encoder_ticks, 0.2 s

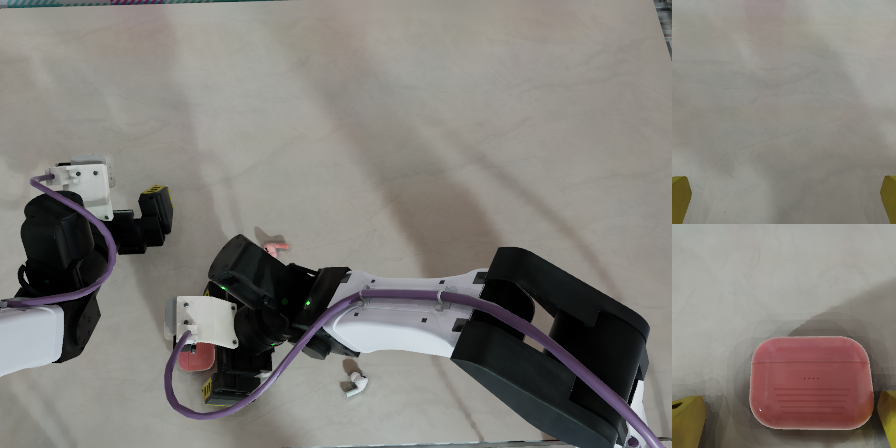R joints 61 118 68 -1 -25 -23, 180 153 17, -8 69 -72, 100 7 -5, 87. L joints -6 90 23 38 -3 -4, 383 275 58, 87 -3 -49, -2 -100 4, 93. Camera -10 -6 795, 42 -1 -91, -4 -100 -1
2739,3396,2817,2034,1768,1781,87,1980,3073,2314,2483,2015,2002,93

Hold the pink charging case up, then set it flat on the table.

2742,3408,2832,2061,1786,1793,87,1980,3073,2314,2483,2015,2002,93
